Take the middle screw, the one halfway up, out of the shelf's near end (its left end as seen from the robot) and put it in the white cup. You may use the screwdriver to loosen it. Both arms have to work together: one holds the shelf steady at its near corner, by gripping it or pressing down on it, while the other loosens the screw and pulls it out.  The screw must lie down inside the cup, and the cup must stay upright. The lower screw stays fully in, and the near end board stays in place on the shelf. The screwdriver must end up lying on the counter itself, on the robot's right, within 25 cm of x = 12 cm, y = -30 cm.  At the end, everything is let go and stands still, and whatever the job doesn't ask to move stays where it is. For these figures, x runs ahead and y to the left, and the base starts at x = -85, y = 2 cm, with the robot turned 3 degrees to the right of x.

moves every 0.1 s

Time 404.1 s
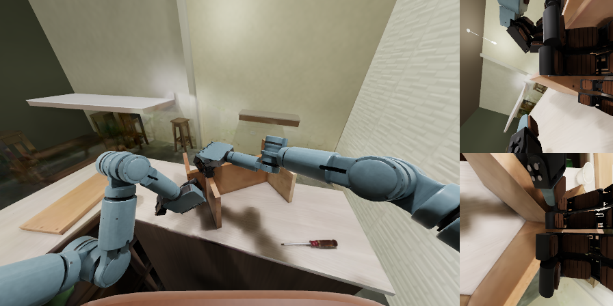C530 R475591374498600501553501416000e563536301 L448597360455483588559568544099e427597293 E500530

L492495496506497493512e489512496
L493501497506499488507e485518492
L492503497507499488507
L492504496506499488506
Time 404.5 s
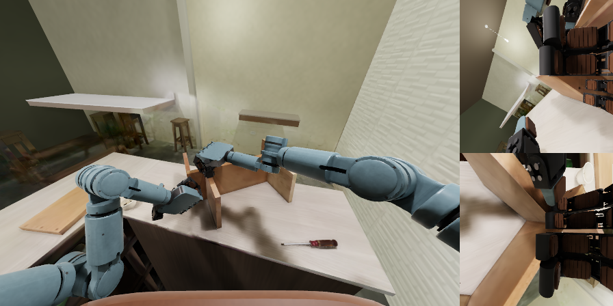C530 R474591374498600501554501416000e563536301 L446597358450482585568552551110e423604289 E500530

L491505497505499488508
L492505497505498488506
L495504497503499493500
L496504498503499494506
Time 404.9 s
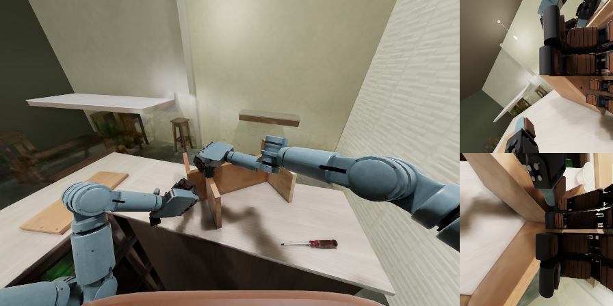C530 R474591374498600501554501416000e563536301 L443598357446484583574538555117e420611283 E500530

L494504498504499491506
L494505498503499492500e487513488
L495504498503499493505e486511489
L495503498503500494505
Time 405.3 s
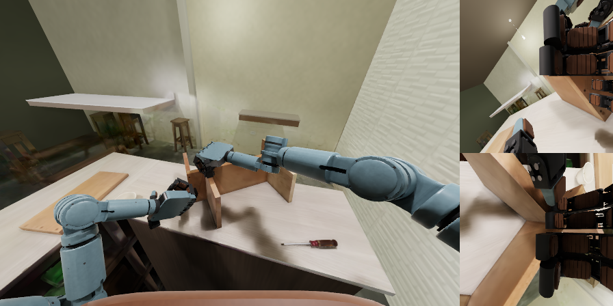C530 R474591374498600501554501416000e563536301 L441599357444486582578525558123e416616277 E500530

L495504498502499494500
L495504499502499495500
L497503499501500497500
L498503499501500497506
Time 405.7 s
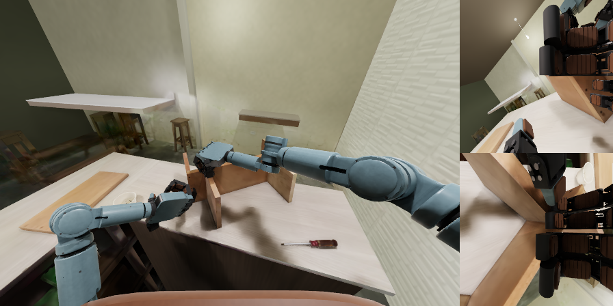C530 R474591374498600501554501416000e563536301 L440600356443488581579518559125e415619273 E500530

L498502499502499496506
L497503499502499496500e491506492
L497503499501500497500e489505493
L497502500501500498500
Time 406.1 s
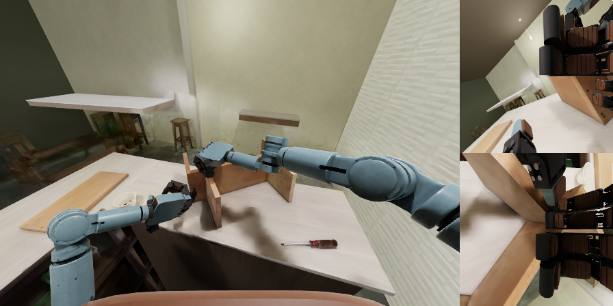C530 R474591374498600501554501416000e563536301 L438601356441489580579513560128e412622269 E500530

L498502500501499497500
L498502499501500497500
L498502499501500498500
L498501501
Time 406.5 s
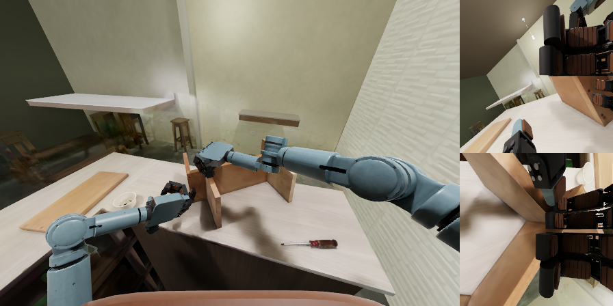C530 R474591374498600501554501416000e563536301 L438602356441490580579509560128e412623267 E500530

L499500502
L499500502e493500501
L499500502e492500501
L499500502
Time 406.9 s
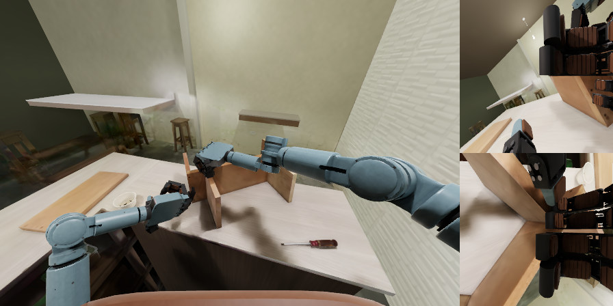C530 R474591374498600501554501416000e563536301 L437602356440490579579509561128e410623267 E500530

L499500502
L499500502
hold
hold
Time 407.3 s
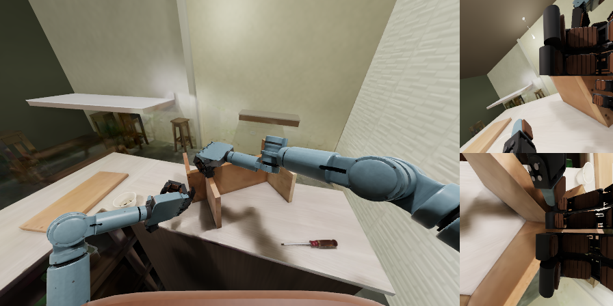C530 R474591374498600501554501416000e563536301 L437602357440490580579509561128e410623268 E500530

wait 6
L500500501
L499500502
L499500502
L499500503
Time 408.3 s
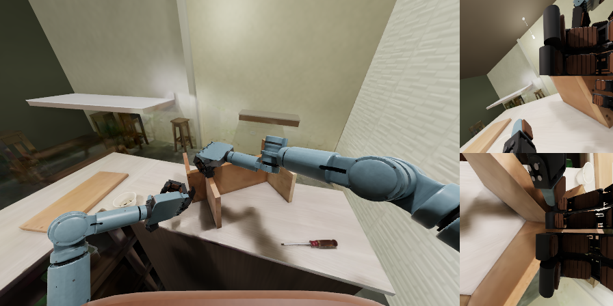C530 R474591374498600501554501416000e563536301 L437602358440490580579509560128e409623268 E500530

L499500503
L499500502
L499500502
L499500502
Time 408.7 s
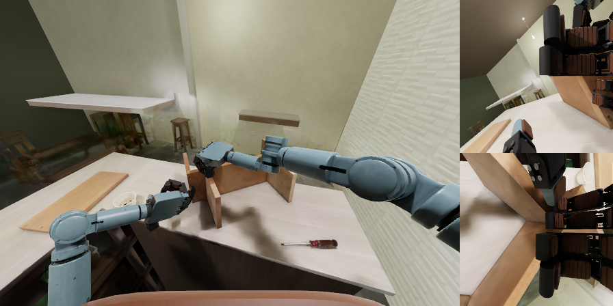C530 R474591374498600501554501416000e563536301 L436602358440490580579509560128e409622268 E500530

L499500502e493500502
L499500503e492499502
L499500502
hold
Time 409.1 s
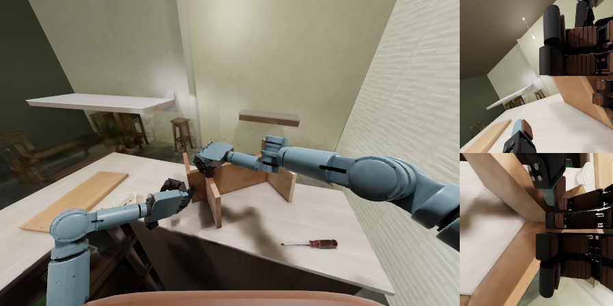C530 R474591374498600501554501416000e563536301 L435602359440490580579509561128e407622269 E500530

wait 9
L501500501
L502500501
L502500501
L502501501
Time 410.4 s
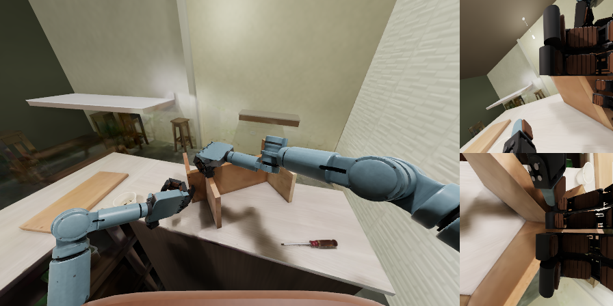C530 R474591374498600501554501416000e563536301 L436602360440490580579509561128e407622269 E500530

L502501501
hold
L502501501
L502501501
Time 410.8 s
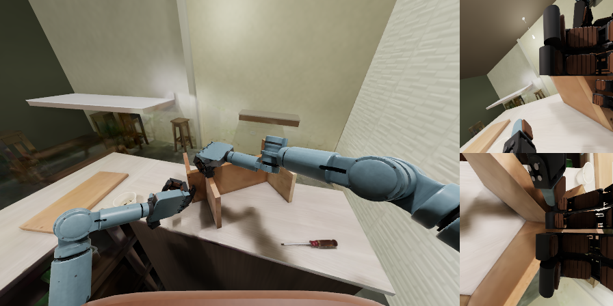C530 R474591374498600501554501416000e563536301 L437602360440490580579509561128e408622269 E500530

L502501501
L502501501
L502501501e495500500
L502501501e494500500
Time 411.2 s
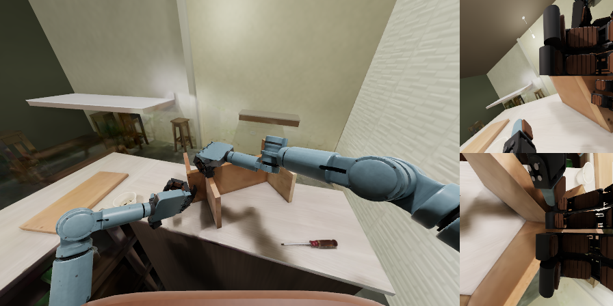C530 R474591374498600501554501416000e563536301 L438603360440491580579509561127e407622269 E500530

hold
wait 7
L499499500
L498499500
L498500500
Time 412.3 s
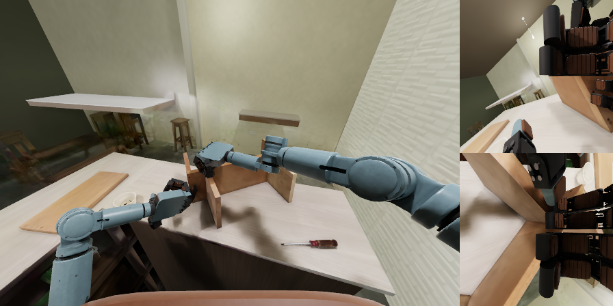C530 R474591374498600501554501416000e563536301 L438603360441490580579509560127e407622269 E500530

L499500500
L498500500
L497499499
L498499499
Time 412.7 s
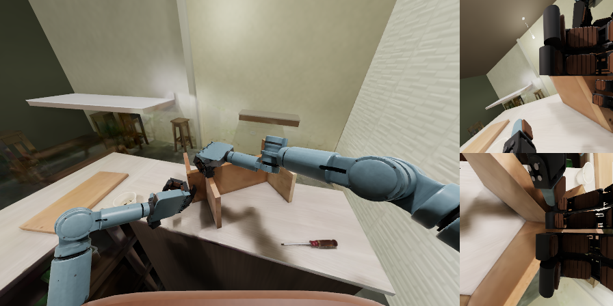C530 R474591374498600501554501416000e563536301 L437603360441490580579509560128e406622270 E500530

L498500500
hold
hold
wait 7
L499501501
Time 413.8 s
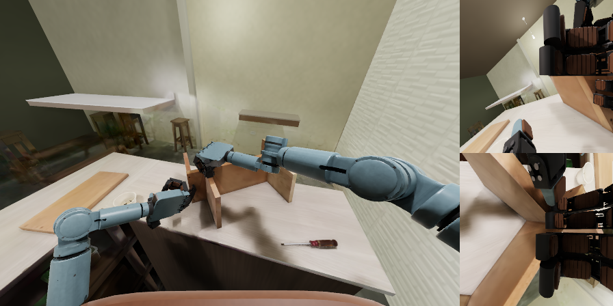C530 R474591374498600500554501416000e563536301 L437602360441490580579508560129e406622270 E500530

hold
L499501501
hold
hold
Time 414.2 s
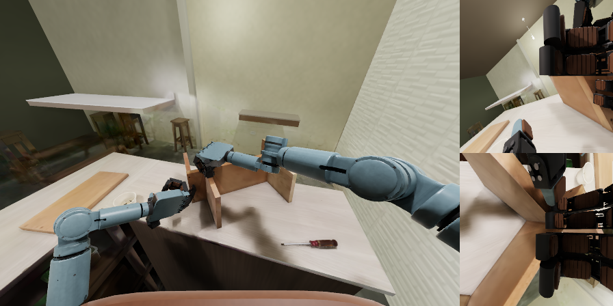C530 R474591374498600500554501416000e563536301 L437602361441490580580508560129e406622270 E500530

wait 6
L500500499
L500501498
L500501498
hold
hold
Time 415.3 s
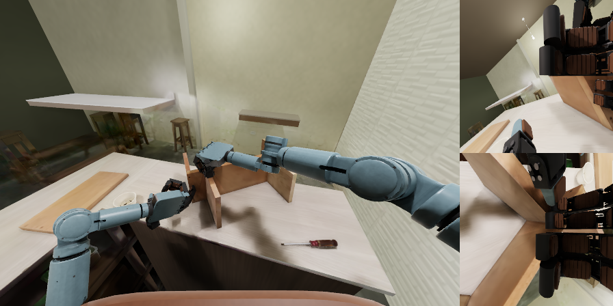C530 R474591374498600500554501416000e563536301 L436603360441490580580509560129e405622269 E500530

hold
hold
hold
hold
hold
hold
hold
L500500501
L500499502
hold
hold
hold
hold
hold
hold
hold
hold
hold
L500499501
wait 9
L500500501
L500500502
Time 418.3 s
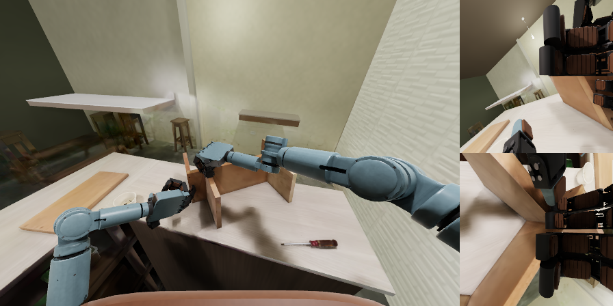C530 R474591374498600501554501416000e563536301 L436603361441490580580509560129e405622270 E500530

hold
hold
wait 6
L500500499501500500500
L500500499502501500500
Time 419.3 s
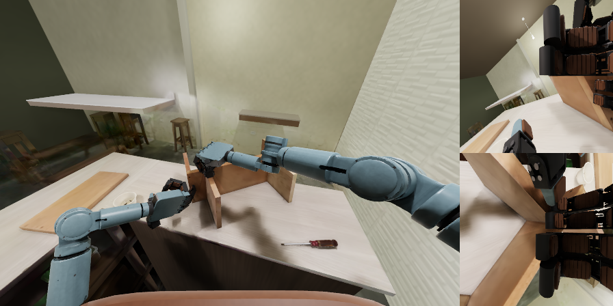C530 R475591374498600501553501416000e563536301 L436603361441490580580508560129e405622269 E500530

L500501499
L500501499501501501500
hold
hold
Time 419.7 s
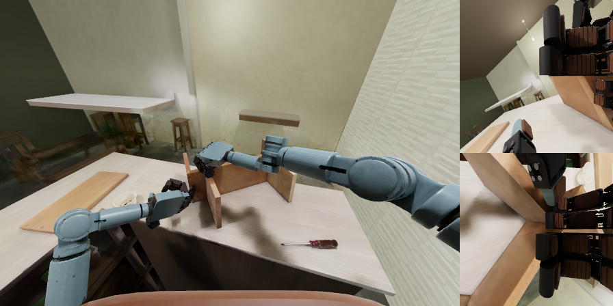C530 R475591374498600501553501416000e563536301 L436603361442488580580508559129e405622269 E500530

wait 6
L500501500
L499501501
L498501502
hold
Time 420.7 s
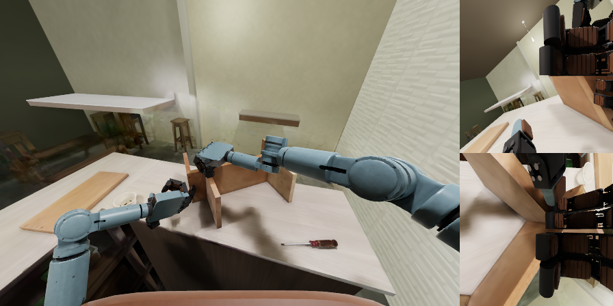C530 R475591374498600501553501416000e563536301 L436603361442488581581508559129e404623268 E500530

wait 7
L501501500
L502501500
L502501501499501500500
L502502501
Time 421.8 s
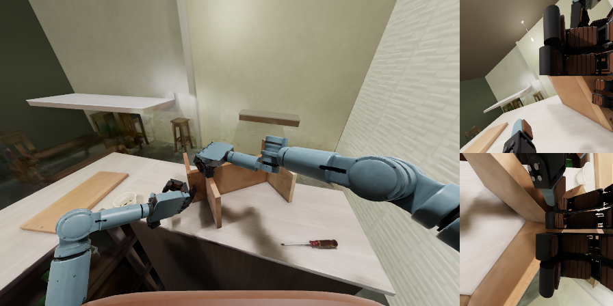C530 R475591374498600501553501416000e563536301 L437603361443488581581508558127e405622269 E500530

hold
L501501500499500500493
L501501501499501499493
L501501501
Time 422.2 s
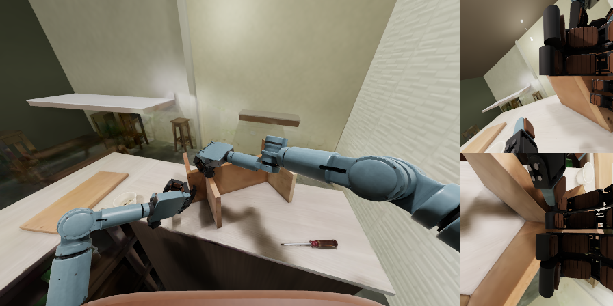C530 R475591374498600501553501416000e563536301 L438604361444489582582508557122e405622269 E500530

L501502501
L501502501
L501501500499501500500
L501501500e495498504
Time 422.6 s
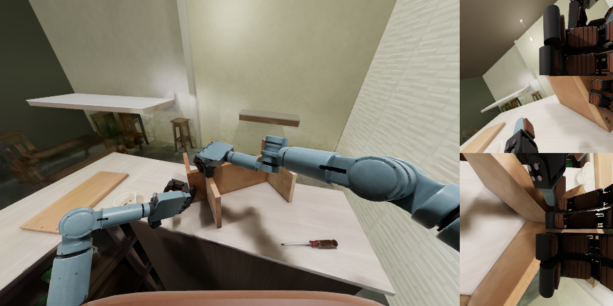C530 R475591374498600501553501416000e563536301 L438604362444490582582508557120e405622269 E500530

L502501501
L502502501499501500500
hold
hold
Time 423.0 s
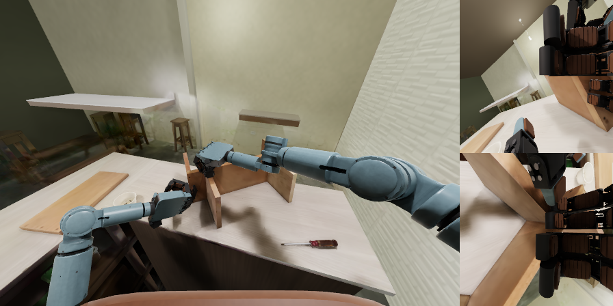C530 R475591374498600501553501416000e563536301 L439605362445491583583509556119e404622270 E500530

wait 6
L500500501500500500493
L501501501500500500493
L501501501499501500500
L501501501
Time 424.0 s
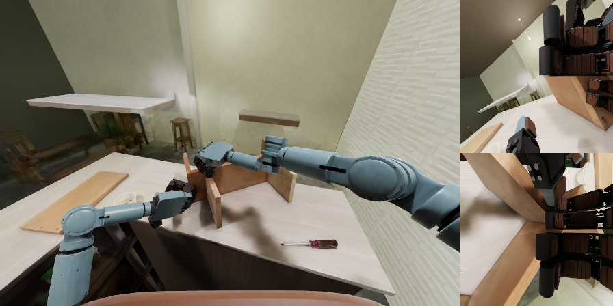C530 R475591374498600501553501416000e563536301 L439605362446491584583509555113e404622270 E500530

L501500501
L501501501
L502501502500501500500
hold
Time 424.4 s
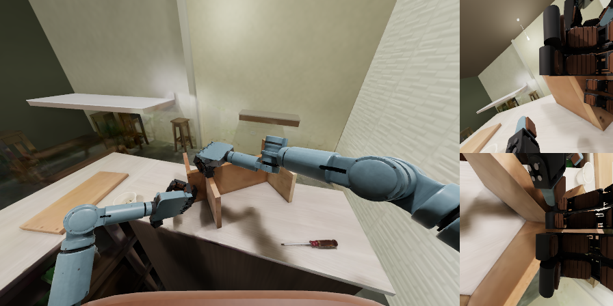C530 R475591374498600501553501416000e563536301 L440605363447492584584509554110e404621271 E500530

L501501501499501500493
L501501501499501500494
L501501502
hold
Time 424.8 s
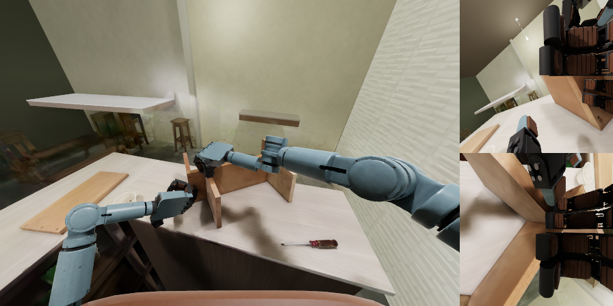C530 R475591374498600501553501416000e563536301 L441606363448492585585510552105e404621272 E500530

hold
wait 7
L500500500499501500496
L501500501
L501501501500501500500
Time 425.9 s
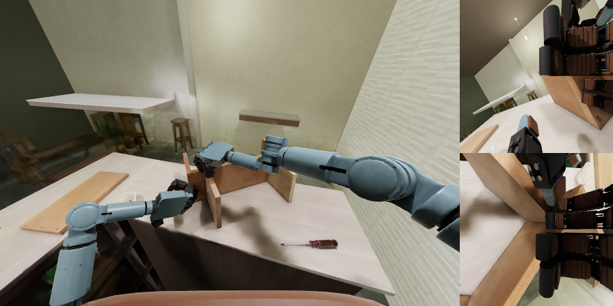C530 R475591374498600501553501416000e563536301 L441606363449493586585510551102e404621272 E500530

L501501501499502500500
L501501502498503500500
L501500503498503499500
hold
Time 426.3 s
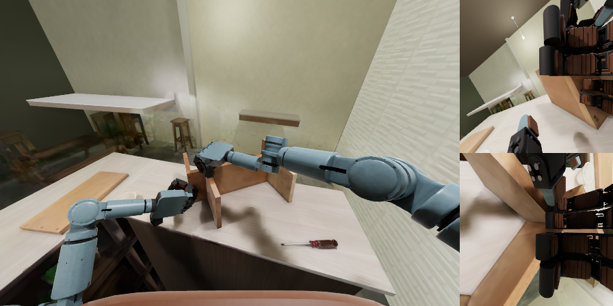C530 R475591374498600501553501416000e563536301 L441606364452496588587511548099e403619274 E500530

L500500501499502500492
L501501502499503500492
L501501502499503500500
R500502499 L500500501499502500500
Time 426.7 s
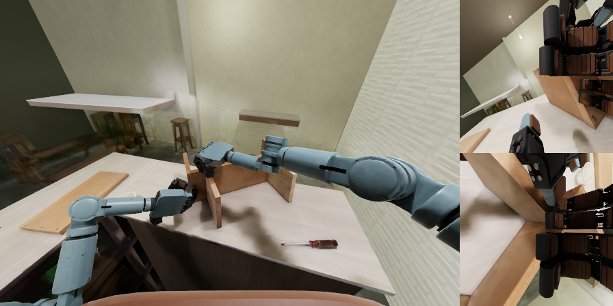C530 R475591374498600501553501416000e563536301 L442607365455497589589511545093e402619276 E500530

hold
hold
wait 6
L501501501499502500500
L501501502498503500500
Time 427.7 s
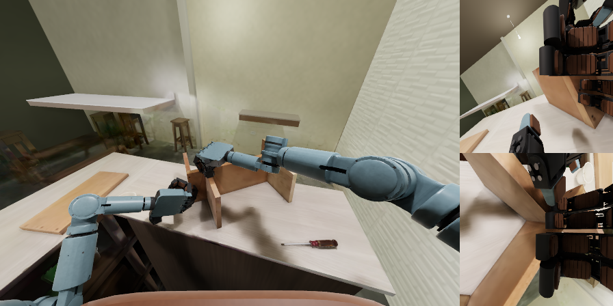C530 R475591374498600501553501415000e563536301 L442607365457498590590512542092e401618277 E500530

L501500503498502499500
L501500502499502499500
L500501502499502500494
L500501502499502500493
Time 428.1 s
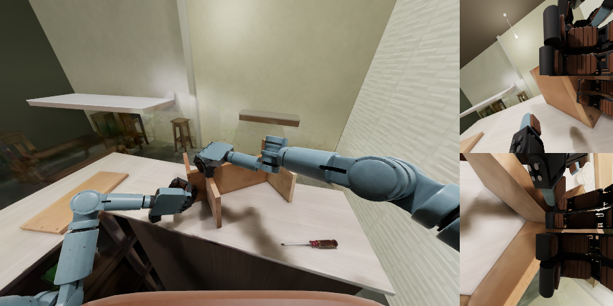C530 R475591374498600501553501415000e563536301 L442607366461500592591512539088e401617279 E500530

L501501502499503500500
L501501502498503500500
L501500502
L501501502499502500500
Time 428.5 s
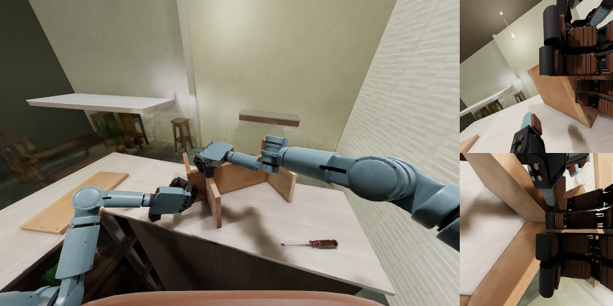C530 R475591374498600501553501415000e563536301 L443607367464502593593513535084e400615281 E500530

L501501502498503500500
L500501502498502499500
hold
hold
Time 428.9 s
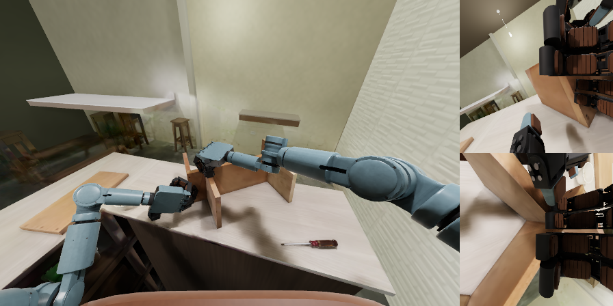C530 R475591374498600501553501415000e563536301 L443608367467504594594513532083e400614282 E500530

hold
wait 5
L500499499
L499499499
L499499499
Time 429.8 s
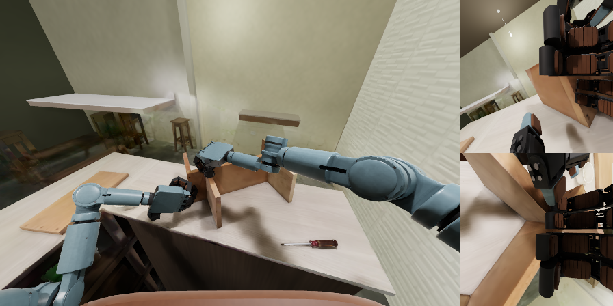C530 R475591374498600501553501415000e563536301 L443607367467504594594513533085e399614282 E500530

L500498498
hold
hold
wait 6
L499501500501500499500
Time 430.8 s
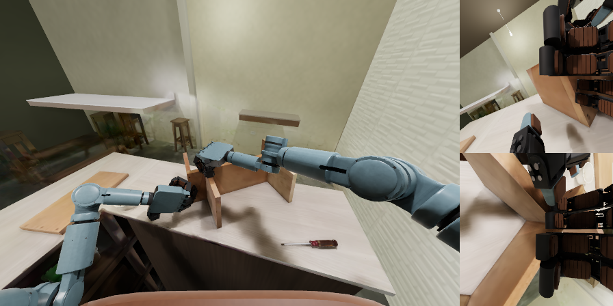C530 R475591374498600501553501415000e563536301 L442607367466504594594513533085e399614282 E500530

L499502500502500498500
L499503500501500497500
L500502500
hold
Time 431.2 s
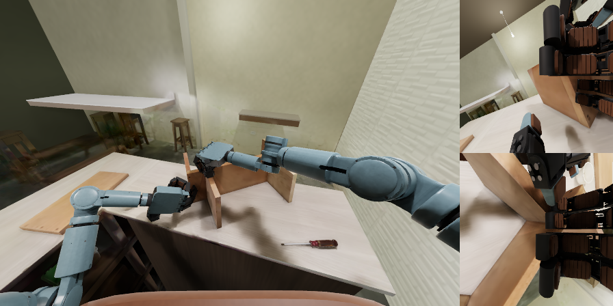C530 R475591374498600501553501415000e563536301 L442608367466504594594510533086e399615281 E500530

hold
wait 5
L499501500501500499500
L499502500502500497500
L500503499501500497500
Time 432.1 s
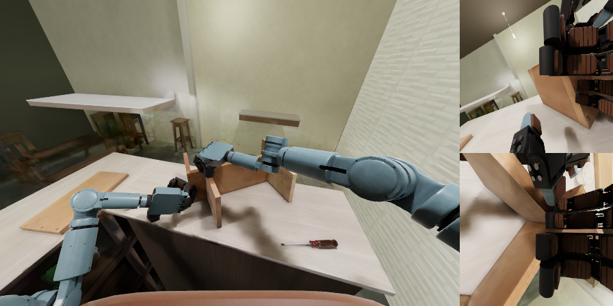C530 R475591374498600501553501415000e563536301 L442608367467503594594507533086e399616279 E500530

L500502499
hold
hold
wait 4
L500501500501500498500
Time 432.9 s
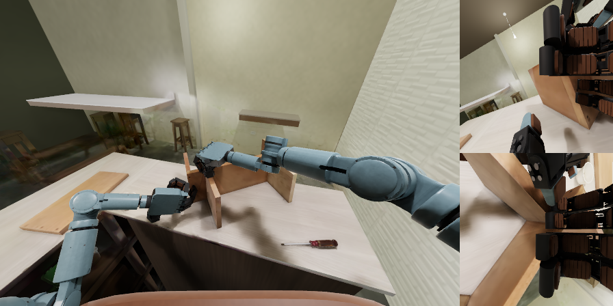C530 R475591374498600501553501415000e563536301 L442608367467503594594505533086e399617278 E500530

L500502500502500497500
L500504500501500497500
L500502500501500497500
hold
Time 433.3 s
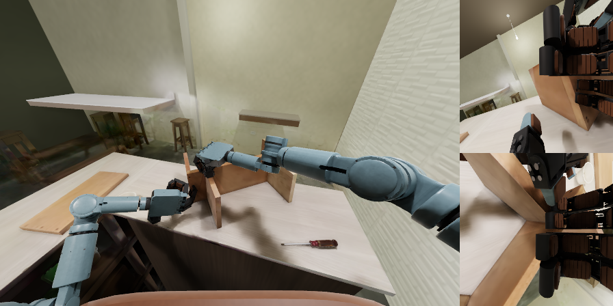C530 R475591374498600501553501415000e563536301 L442609367467503594594501533085e400619276 E500530

hold
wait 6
L500501500501500498500
L500502499501500497500
L500503499501500497500
